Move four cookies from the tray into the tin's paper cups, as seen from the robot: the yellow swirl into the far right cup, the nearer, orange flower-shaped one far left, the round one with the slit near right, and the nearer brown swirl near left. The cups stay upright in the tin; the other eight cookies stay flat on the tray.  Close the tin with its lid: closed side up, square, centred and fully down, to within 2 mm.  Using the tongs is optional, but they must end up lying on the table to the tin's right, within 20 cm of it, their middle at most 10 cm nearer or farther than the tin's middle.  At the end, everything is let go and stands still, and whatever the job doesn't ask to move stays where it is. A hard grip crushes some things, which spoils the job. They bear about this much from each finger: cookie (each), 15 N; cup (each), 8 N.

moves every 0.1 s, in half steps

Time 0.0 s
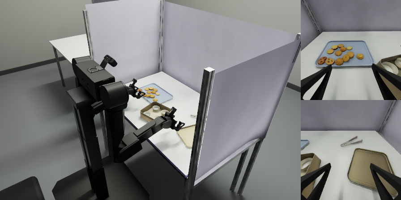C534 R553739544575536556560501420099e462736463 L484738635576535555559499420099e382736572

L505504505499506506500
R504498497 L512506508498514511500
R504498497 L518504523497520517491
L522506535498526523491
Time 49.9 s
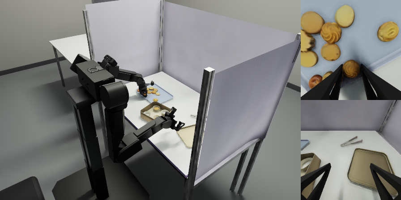C534 R553739544575536556560501420099e462736463 L491762657528596503511500401043e408683645

L498500500500500500495
L498500500500500500495
hold
hold
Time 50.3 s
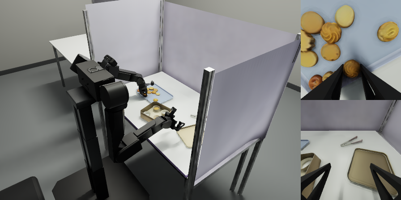C534 R553739544575536556560501420099e462736463 L491762657528596503511500401040e408683645

hold
L502494502
L506486501
L510460500
L514434498
L523420468499502496500
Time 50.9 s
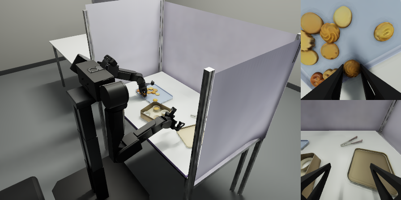C534 R553739544575536556560501420099e462736463 L491759655524597503512500401040e408683645

L526414449501502494500
L528436424499508494500
L526456416499510494500
L523470419499508496500
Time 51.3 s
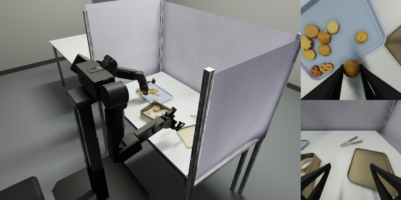C534 R553739544575536556560501420099e462736463 L493749644525597504512501401040e407682646

L516478438500508498500
L516484430498508498500e510522490
L515484424e514524487
L521482407495508497500
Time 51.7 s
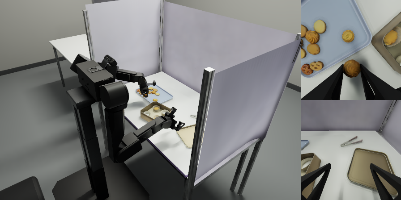C534 R553739544575536556560501420099e462736463 L494748632523597504511501401040e408685644

L522476429497510496500
L517478434497508496500
L512482431
L515482412498508498500
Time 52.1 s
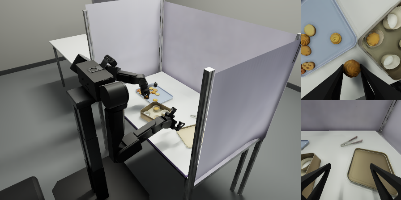C534 R553739544575536556560501420099e462736463 L496745621523597503510501401040e412687643

L513486425498510498500e535498494
L514484431498508498500e538492496
L513476433500506500500
L525468419500508498500
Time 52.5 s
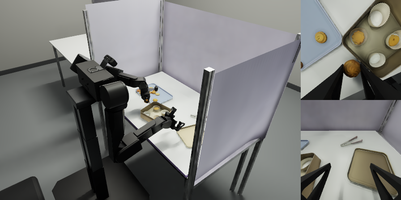C534 R553739544575536556560501420099e462736463 L497745608520598502509500400040e418688641

L520474430499510496500
L517478436499508496500e546484494
L513480445e550478495
L516478442502510498500
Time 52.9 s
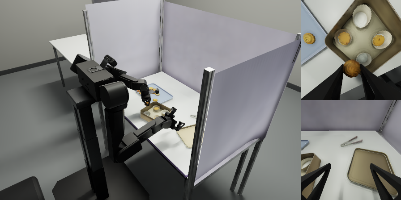C534 R553739544575536556560501420099e462736463 L498743597520598501507500400040e426688638

L516480440500510498500
L511484468
L511492480e527476501
L509500484e527474501
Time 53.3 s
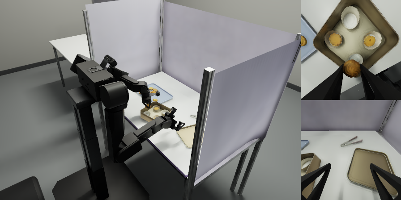C534 R553739544575536556560501420099e462736463 L499744590520598501505500400040e432687636

L509498482
L509498480
L509500484
L507504491e514486500
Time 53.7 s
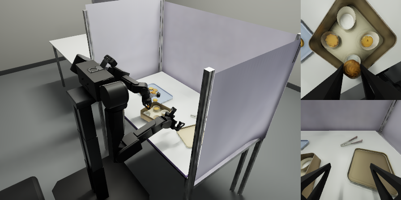C534 R553739544575536556560501420099e462736463 L500745588521598501504500400040e434686636

L505508493e513486502
L504506499
L513496506
L511494504
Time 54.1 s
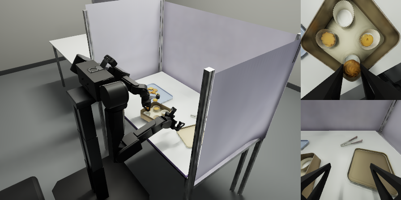C534 R553739544575536556560501420099e462736463 L499748587520598500504499400040e435686635

L511492502
L511492502
L511492502
L509492503
L506496501
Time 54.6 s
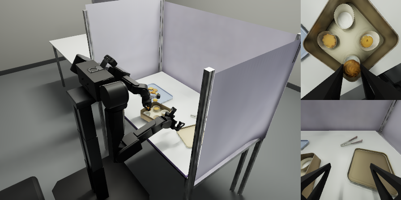C534 R553739544575536556560501420099e462736463 L500747587520598501504500400040e436686635

hold
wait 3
L498504500
L496510501
L494516501
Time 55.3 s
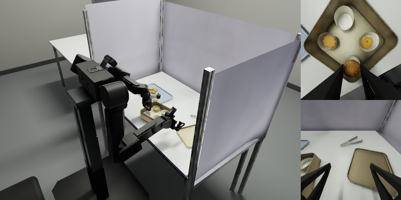C534 R553739544575536556560501420099e462736463 L501747587521598501503500400040e436686635

L494514501
L492518501
L489522498
L486526498
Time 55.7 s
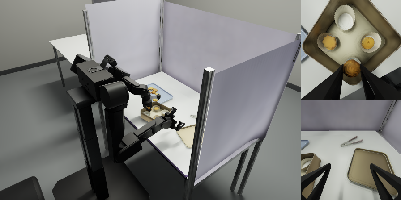C534 R553739544575536556560501420099e462736463 L501749587522598501503500400040e436686635

L486524498
L488524500
L488524502
L488520500
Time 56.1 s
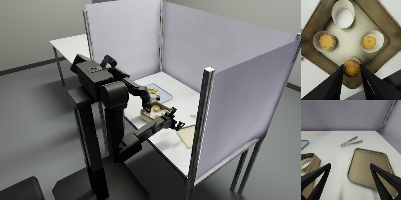C534 R553739544575536556560501420099e462736463 L500752587522598501503500400040e435688635

L486520500
L488520500
L486524500
L486520502
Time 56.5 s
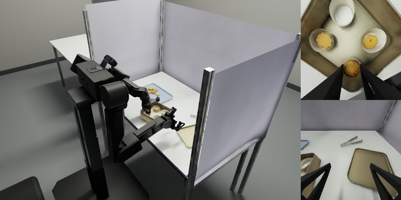C534 R553739544575536556560501420099e462736463 L499754587522598501503500400040e435689634

L488514502
L490512502
L490510502498500502505
L490510502498500502505
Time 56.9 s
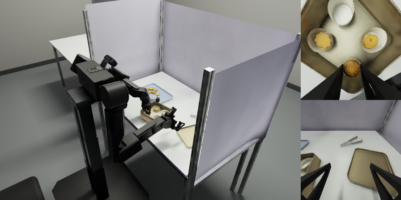C534 R553739544575536556560501420099e462736463 L499754587522598501502500400042e434689634

L490508502
L492508501
L494506501
L496502503
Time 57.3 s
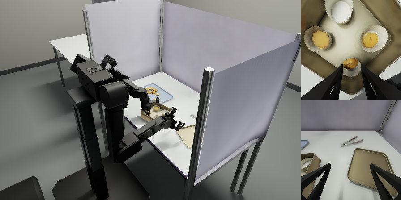C534 R553739544575536556560501420099e462736463 L499755586521598500502500400044e434690634

L496502503
L496502503
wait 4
L502494500
L504488499
L508464501
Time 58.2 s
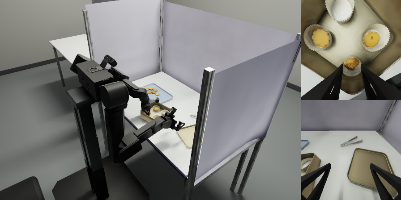C534 R553739544575536556560501420099e462736463 L498756587520598500503500400044e434689634

L511442502
L522426521501498494500
L525428538501494492500
L525458561501490494500
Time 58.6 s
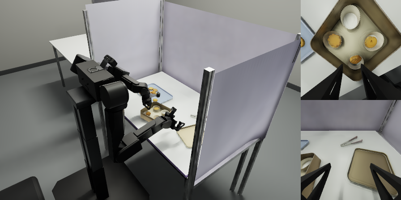C534 R553739544575536556560501420099e462736463 L500746592521598501506500400044e433684637

L524482569501488496500
L525496575501484496500
L526498581501482496508
L526498583502484498508
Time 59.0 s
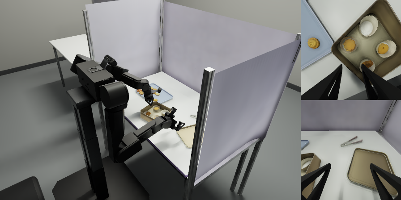C534 R553739544575536556560501420099e462736463 L503746604522597502514499401049e429682640

L526500583502484498505
L523494561503488495500
L521494561504486497500
L523496565501488496500
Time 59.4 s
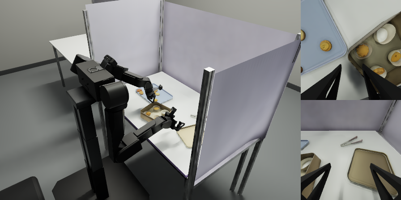C534 R553739544575536556560501420099e462736463 L507747616523597505521500402051e428681641

L528496582501484496500
L519494564502486498500
L521496561504486497500
L522498555501490496500
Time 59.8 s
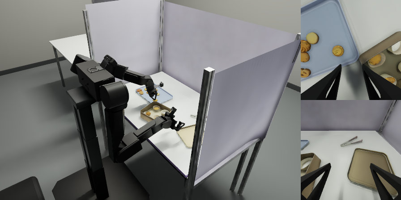C534 R553739544575536556560501420099e462736463 L509749627524597507529500404051e427680642

L522498559501488496500
L523494549502490498500
L520500535502492498500
L519504525501494496500
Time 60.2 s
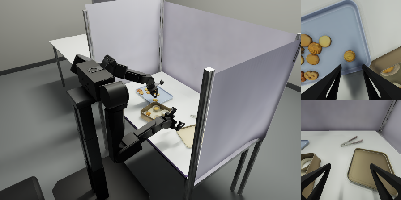C534 R553739544575536556560501420099e462736463 L511751637524596511535501407051e427680642

L518506511
L517506503
L515504504498498498500
L514502500
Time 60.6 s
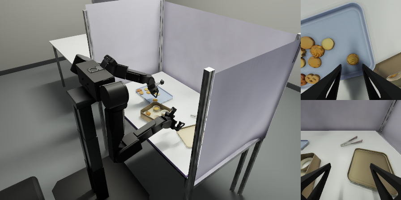C534 R553739544575536556560501420099e462736463 L512752640525596511537501407051e428680641

L513506494
L512510490
L510512488
L508508488
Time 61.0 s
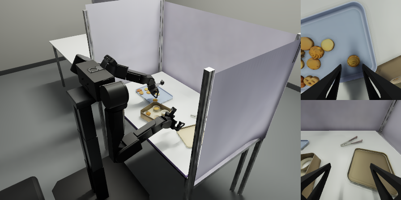C534 R553739544575536556560501420099e462736463 L512754641525596511537501407051e428681641

L508504488
L510500488
L510500488
L510500488
L510500488
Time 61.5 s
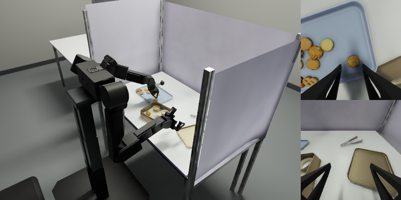C534 R553739544575536556560501420099e462736463 L513754640525596511537501407051e429681641

L508498490
L503498495
hold
hold
L500506498
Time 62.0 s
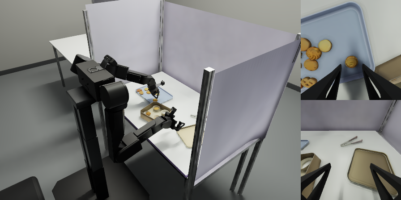C534 R553739544575536556560501420099e462736463 L513754640526596510537500407051e429682640

L498512498
L496516499
L496518499
L500516500
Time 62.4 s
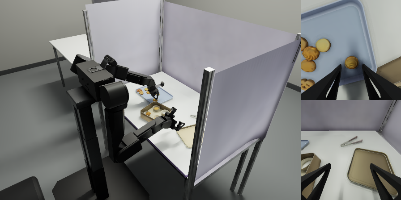C534 R553739544575536556560501420099e462736463 L513757639526596510537500407051e429683640

L500516500
L498516500
L496518501
L496520501
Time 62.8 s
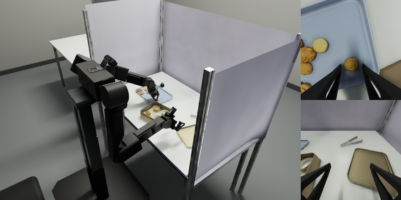C534 R553739544575536556560501420099e462736463 L513759639526596510537500407051e429684639

L498514498
L498514498
L500516500
L498518500
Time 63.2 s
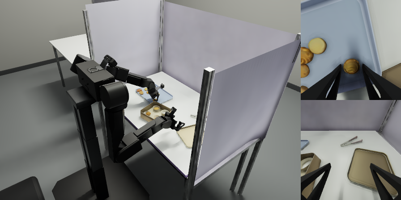C534 R553739544575536556560501420099e462736463 L513762639526596510537499407051e430685638

L496514501
L496506501
L498504500
L498504500
L498504500
L498504500
hold
hold
hold
L500500500
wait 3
L500500500500500500495
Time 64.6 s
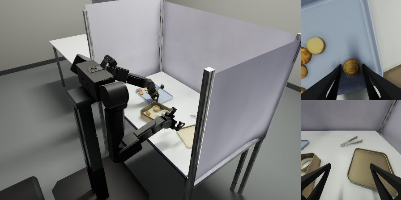C534 R553739544575536556560501420099e462736463 L513762639526596510537499407051e430685638

L500500500500500500495
L500500500500500500495
hold
hold
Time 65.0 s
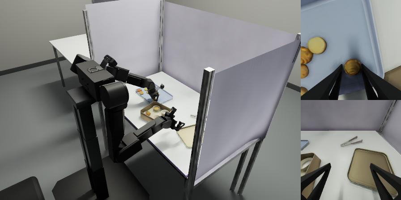C534 R553739544575536556560501420099e462736463 L513762640526596510538500407045e430685638

hold
L501500496500502500495
L501500496500502500495
L499500496500500500495
hold
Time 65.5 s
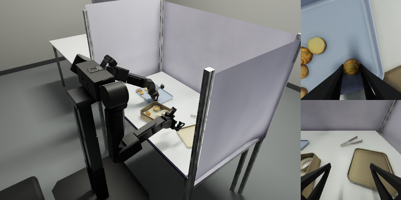C534 R553739544575536556560501420099e462736463 L513762640526596510537500407040e430685638

hold
hold
L498488498
L500474498
L507444491
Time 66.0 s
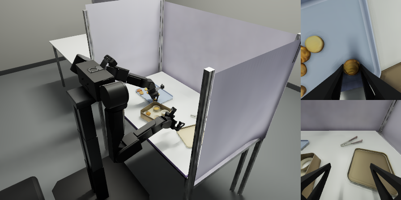C534 R553739544575536556560501420099e462736463 L512761637524597509537499407040e430685638

L512422488
L524420474503502493500
L531436458503502493500
L529456444
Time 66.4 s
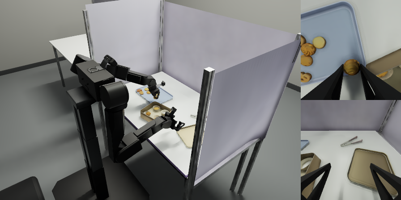C534 R553739544575536556560501420099e462736463 L514751632524597510539500408040e432682639

L533466433500506498500
L538464428501506496500
L541464430503504493500e536510475
L530472448501504496500e525510481
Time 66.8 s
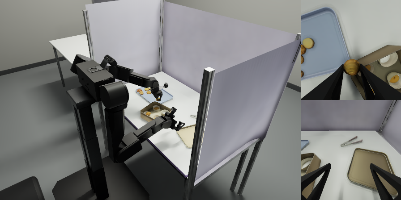C534 R553739544575536556560501420099e462736463 L520747619525596511537501407040e438683635

L529476444
L525480443
L532476427
L527478443499506496500
